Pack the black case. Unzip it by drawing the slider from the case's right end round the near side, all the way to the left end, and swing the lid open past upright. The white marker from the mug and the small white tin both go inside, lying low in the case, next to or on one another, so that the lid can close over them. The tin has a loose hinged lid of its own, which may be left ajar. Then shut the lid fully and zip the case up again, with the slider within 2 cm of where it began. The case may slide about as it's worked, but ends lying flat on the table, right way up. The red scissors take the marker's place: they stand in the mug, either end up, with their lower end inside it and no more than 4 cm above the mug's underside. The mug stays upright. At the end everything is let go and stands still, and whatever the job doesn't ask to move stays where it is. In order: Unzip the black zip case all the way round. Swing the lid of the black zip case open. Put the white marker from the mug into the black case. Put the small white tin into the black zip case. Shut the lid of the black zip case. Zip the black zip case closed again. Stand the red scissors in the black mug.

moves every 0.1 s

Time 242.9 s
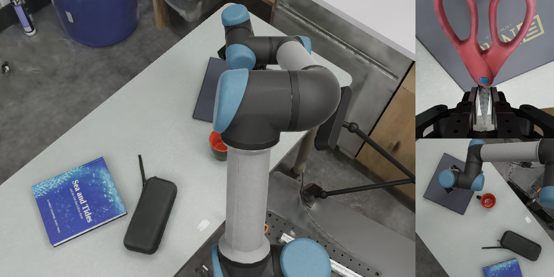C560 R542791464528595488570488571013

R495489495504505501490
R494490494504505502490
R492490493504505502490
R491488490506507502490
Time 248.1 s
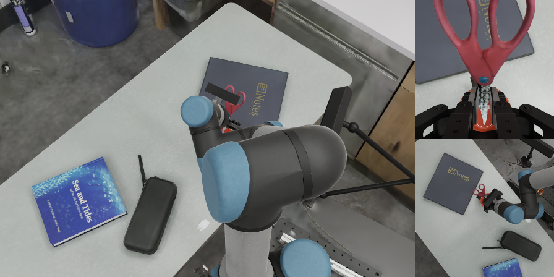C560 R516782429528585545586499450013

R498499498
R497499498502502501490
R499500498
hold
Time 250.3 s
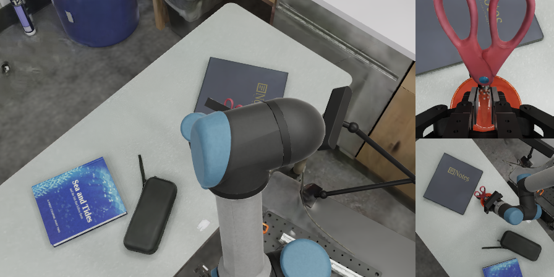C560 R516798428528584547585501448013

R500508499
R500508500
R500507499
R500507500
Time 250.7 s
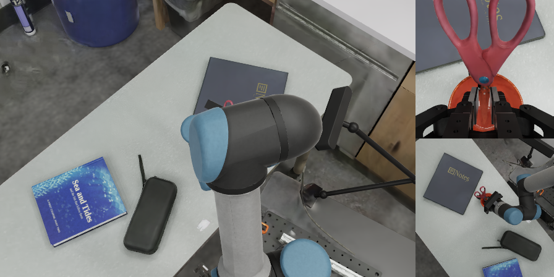C560 R516800428528584547585501448013

R500506500
R500506500
R500505500
R500504500
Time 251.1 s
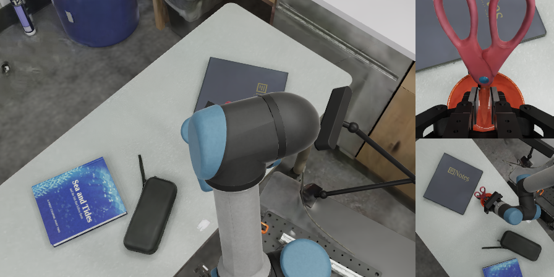C560 R516801428528584547585501448013

R500504500
R500504500
R500505500
R500504500
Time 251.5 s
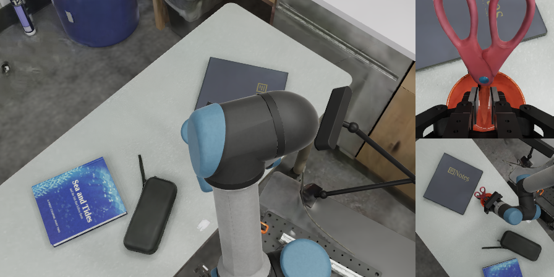C560 R516802428528584547585501448013

R500504499
R500504499
R500505499
R500505500
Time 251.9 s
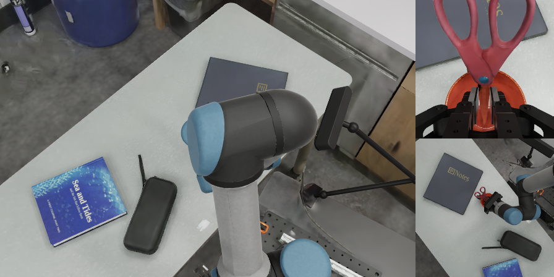C560 R516803428528584547585501448013

R500505500
R500504500
R500503500
R500502500
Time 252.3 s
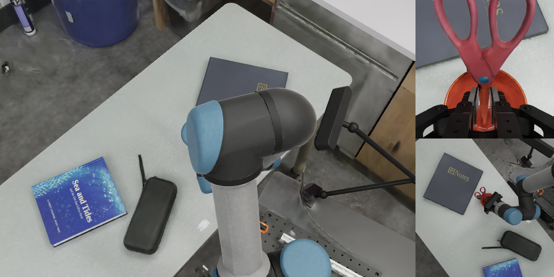C560 R516804428528584547585500448013

hold
R500501500500500500518
R499501500500500500518
R499500500500500500518
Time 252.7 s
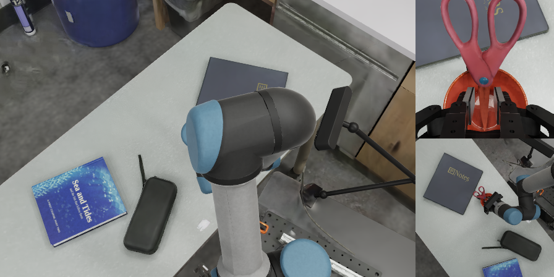C560 R516805428528584546585500448026

R500500500500500499509
hold
hold
hold
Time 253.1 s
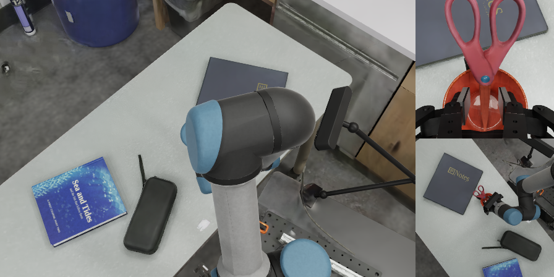C560 R516805428529584546585500448030

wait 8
R499495498
R497489496
R496484495
R497484494
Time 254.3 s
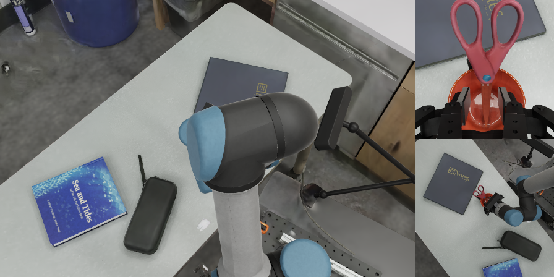C560 R515801427529584546585500448030

R498487495
R498488494500500500530
R497487494500500500530
R496485493500500501528
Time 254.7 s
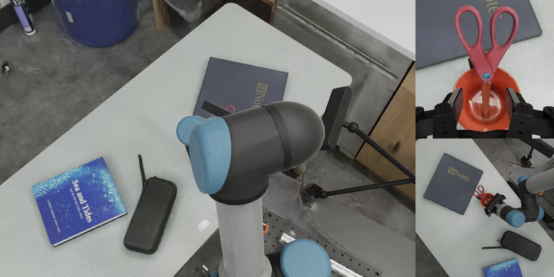C560 R514796425529584546585500448050

R496485492500500500516
R496485492
R496485492
R497487494
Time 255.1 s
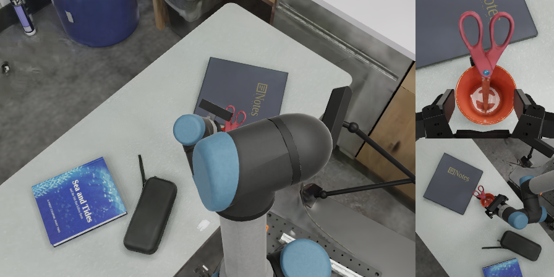C560 R512791422529584546585500448060

R497487493
R496487492
R495486491
R494487490
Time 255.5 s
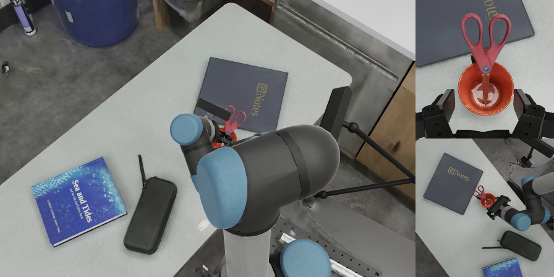C560 R511786420529584546585500448060

R495487491
R495486491
R497490494
R496490493
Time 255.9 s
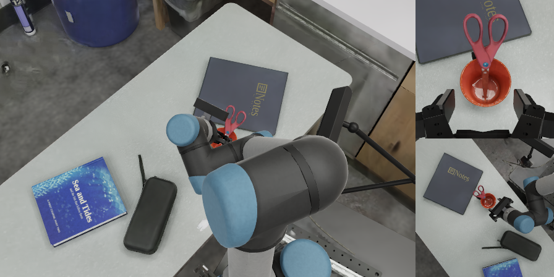C560 R509782417529584546585499448060

R495490492
R494486490
R494486491
R495488493
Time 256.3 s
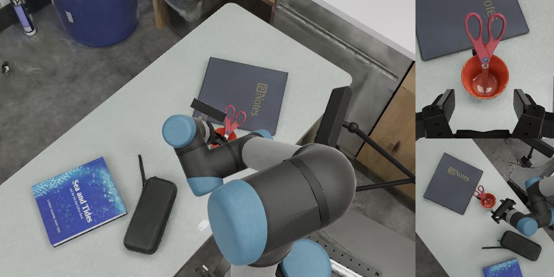C560 R507778414529584546585499448060

R497493496
R499497499
hold
hold
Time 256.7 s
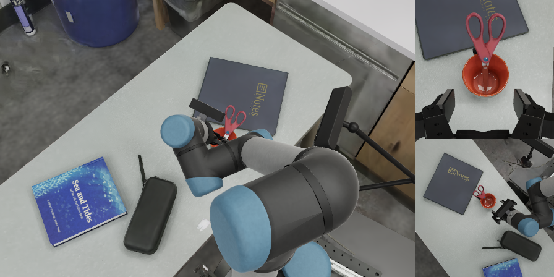C560 R506777413529584546585500448060

hold
hold
hold
hold
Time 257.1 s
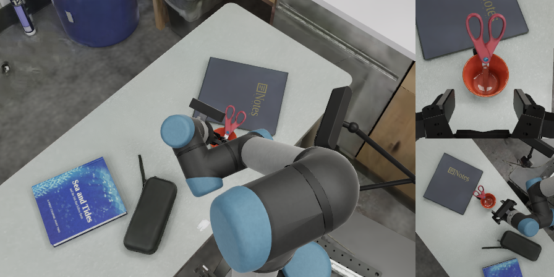C560 R506777413529584546585500448060

hold
hold
hold
hold
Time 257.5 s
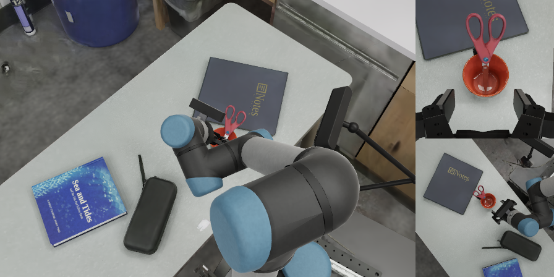C560 R506777413529584546585500448060

hold
hold
hold
hold
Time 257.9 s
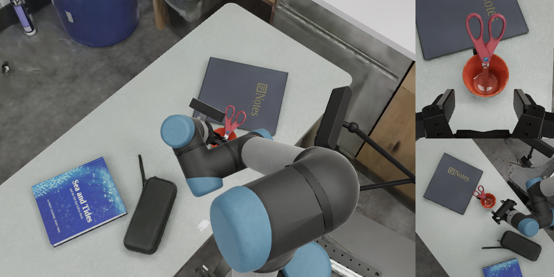C560 R506777413529584546585500448060

done
